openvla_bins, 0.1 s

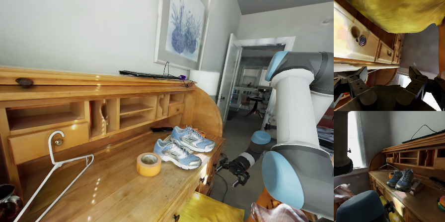R 294 336 676, -84 35 -42, 54 43 -72, 85. Camera 571, 10 -96 -24

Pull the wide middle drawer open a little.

123 132 132 123 133 132 255
